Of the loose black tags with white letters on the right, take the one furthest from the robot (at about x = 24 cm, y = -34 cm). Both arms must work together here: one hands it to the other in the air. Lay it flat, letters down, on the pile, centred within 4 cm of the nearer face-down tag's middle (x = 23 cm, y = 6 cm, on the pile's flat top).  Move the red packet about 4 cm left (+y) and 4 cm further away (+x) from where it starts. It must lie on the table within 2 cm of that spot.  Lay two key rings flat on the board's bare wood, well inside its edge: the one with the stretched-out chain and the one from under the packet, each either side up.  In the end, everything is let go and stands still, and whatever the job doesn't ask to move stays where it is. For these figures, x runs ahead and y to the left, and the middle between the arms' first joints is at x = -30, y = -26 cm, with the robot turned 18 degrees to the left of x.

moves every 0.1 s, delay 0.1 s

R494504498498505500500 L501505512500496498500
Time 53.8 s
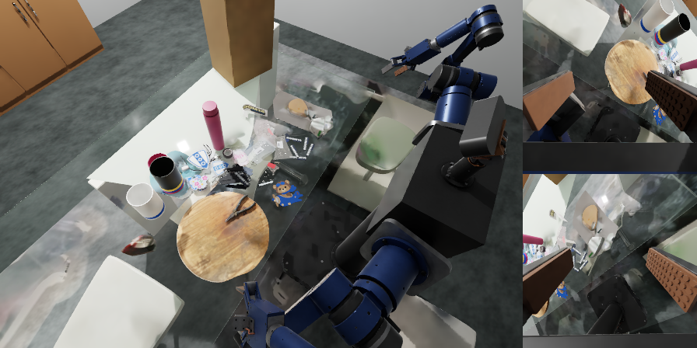C559 R631682480452585523586540532076 L487682263455583533503465594075

R488509496497509499500 L503510524500492496500
R480519494494517498494 L507521537499487492495
R471525491491523498494 L508526551500483490495
R470530490490526495491 L511531552498483488492
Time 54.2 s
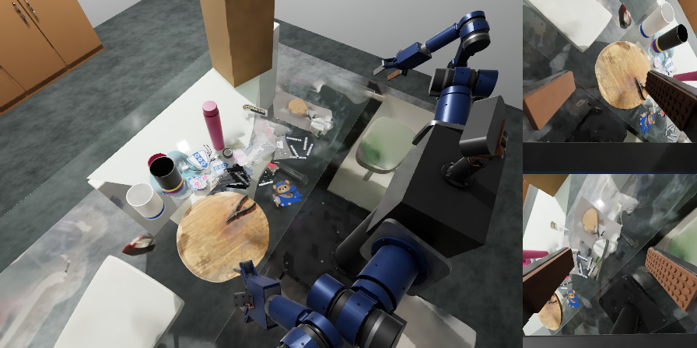C559 R620687478456586527590544505071 L486687281455585529480459589071

R469531490491527495500 L511530554498484489495
R468532489491525495494 L510529556498484489494
R467532488490525495500 L510528556498484490500
R466531488490525495494 L510528557499485490494
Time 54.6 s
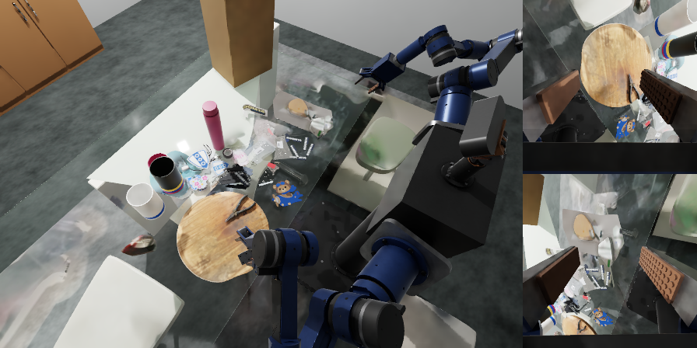C559 R604698474471591529583539460064 L489697306462591518450463578064

R465530488491525496500 L510527558500484490500
R465530487491526497494 L510527558500483490494
R464530487490526497500 L510527558500483490500
R464529487490526497494 L510527558501483489494
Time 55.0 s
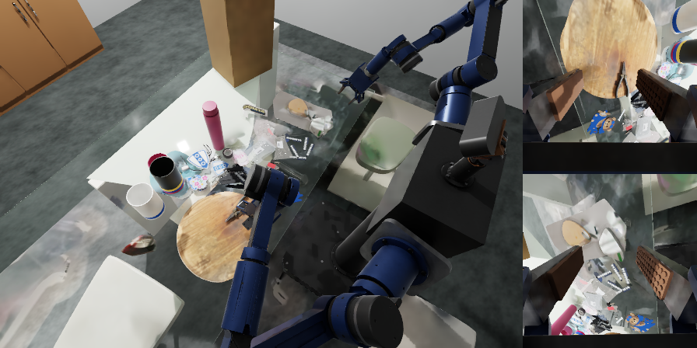C559 R587709470484596524559529424057 L491707332472595512426470560058

R464529487490526497500 L509526559501483489500
R464530487490527498493 L509526558501482490494
R464530488490528498495 L510526558501482490500
R466530488489529498493 L510526558501482490494
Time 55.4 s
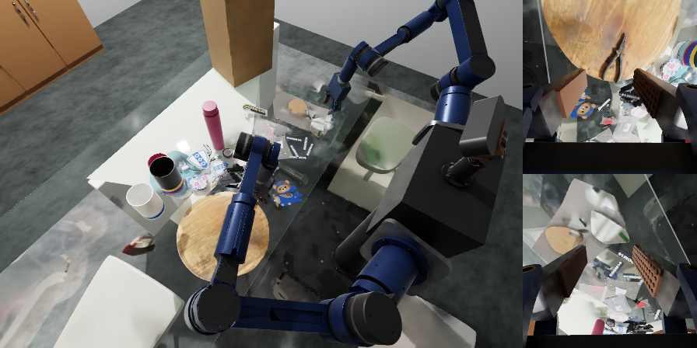C559 R571720466493599515521516404049 L492717358483598509409481536051

R467530488488530498500 L510527558501481489500
R469530490490526498495 L510529557501479488493
R470531491492521498500 L510531556502478488495
R471534492496511499500 L510535554501486492500
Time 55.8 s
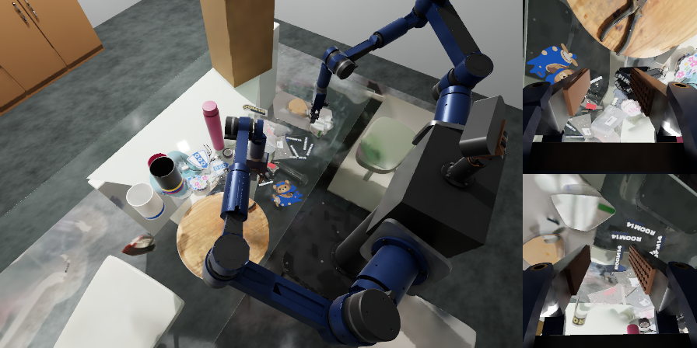C559 R556732462498600502482501402043 L494728383496599510400496505043

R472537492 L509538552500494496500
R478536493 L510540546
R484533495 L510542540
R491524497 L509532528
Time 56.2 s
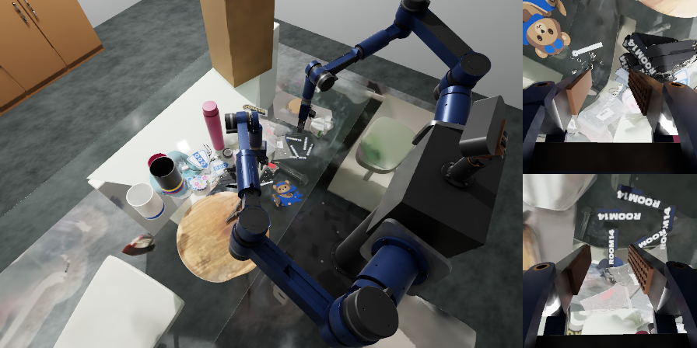C559 R545745459498600501479501402043 L495743404499599511400499499043

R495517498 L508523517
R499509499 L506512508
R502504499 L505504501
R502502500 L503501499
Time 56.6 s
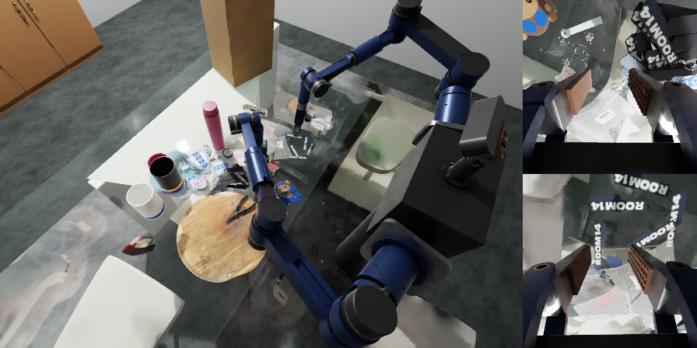C559 R544749459498600501479501402043 L497749408499599510400499500043

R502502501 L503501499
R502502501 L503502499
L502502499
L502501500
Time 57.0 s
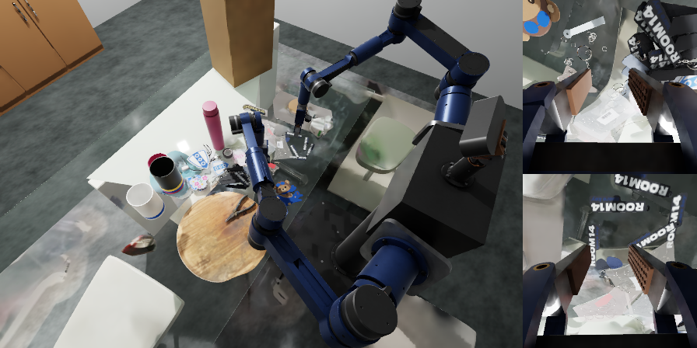C559 R544749459498600501480501402043 L497749408499599510400499500043

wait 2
R501505505500501499500 L508505497498495500500
R501509511500503500500 L516510495497490500500
R501516516500504500493 L524515493496486499493
R501521520500505500493 L527519491495483499493
R501518512500503500500 L519518495496491500495
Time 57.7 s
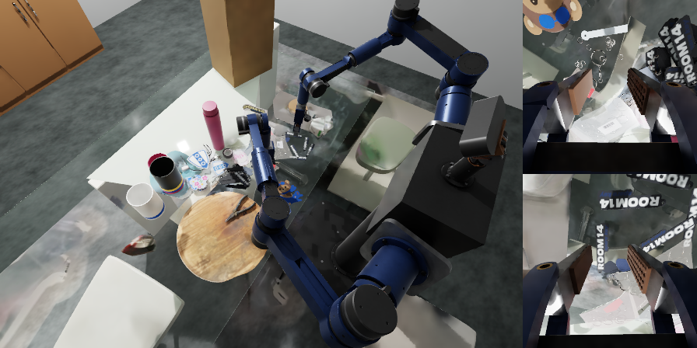C559 R544756465499600501474500403035 L506755405499600504403500478036

R502514503 L508516498
R501507500 L503509499
R501502501 L501503500
hold
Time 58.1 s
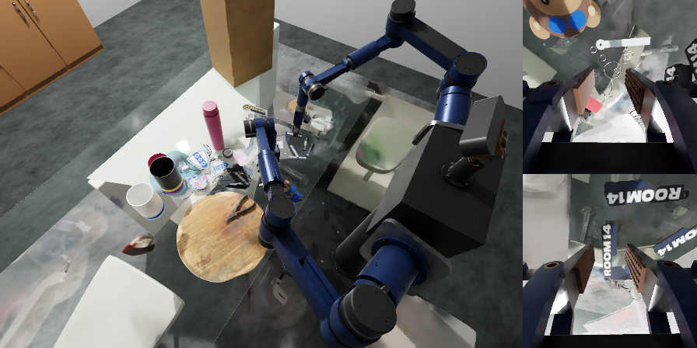C559 R545759466499600501474500404035 L508759405499600502403499477036

hold
hold
hold
R499505500 L500505500
R499510500500501500500 L499509500
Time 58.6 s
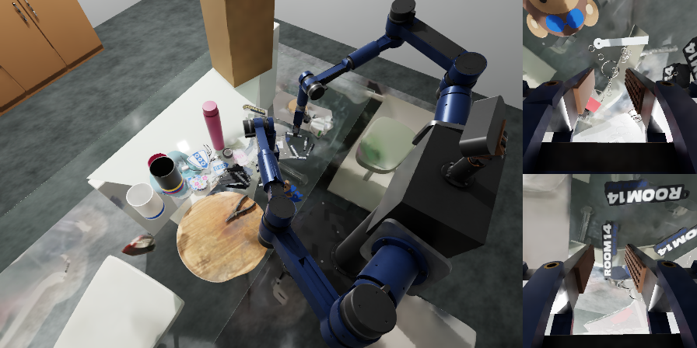C559 R544760466499600501473500404035 L508759405499600503403499477036

R500511499 L500510499
R500510500 L500510500
R500507500 L500507500
R501505499 L500505500
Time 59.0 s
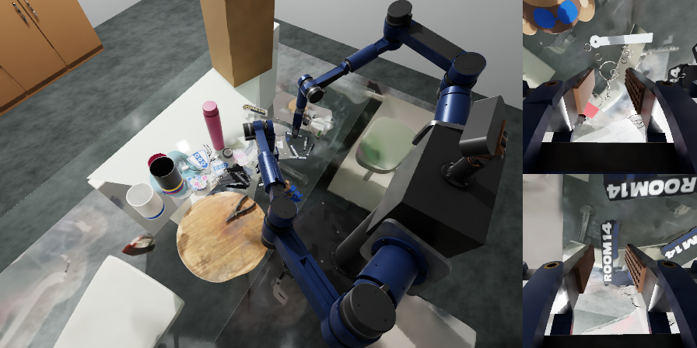C559 R544764466499600501473500404035 L508763405499600502403499477036

R500503500 L500503500500500500495
R500502500 L500502500500500500495
R500502500500500500495 L500502500500500500493
R500502500500501500495 L500502500
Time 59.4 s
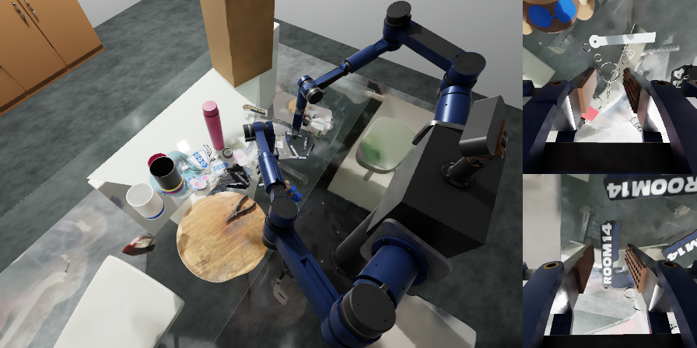C559 R544764466499600501474500403036 L508764405499600503403499477031

R500500500500500500500 L500500500
R500500500500500500504 L500500500
R502493499 L499498500
R502488498 L500494500
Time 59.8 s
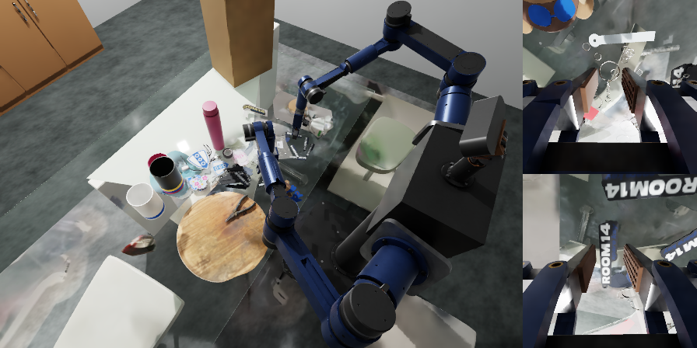C559 R545764465499600501474500403035 L508764405499600503403499477028

R500492500 L500495500
R499498500
hold
hold
